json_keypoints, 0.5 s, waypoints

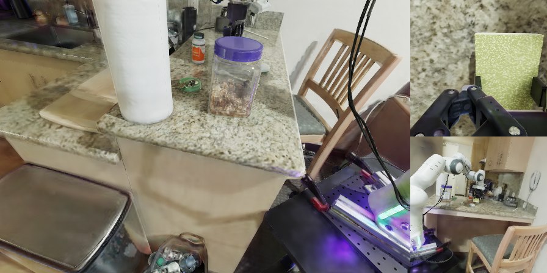R 721 100 43, -2 0 -100, -51 86 1, 58. Camera 28 613 311, 64 -39 -66, -47 -88 6
{"arm": {"points": [722.5, 99.8, 162.8, 740.3, 65.7, 42.5, 700.7, 133.3, 43.0]}}

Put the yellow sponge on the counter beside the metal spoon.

{"arm": {"points": [721.2, 98.5, 143.8, 732.4, 82.2, 23.9, 713.1, 114.7, 23.6]}}
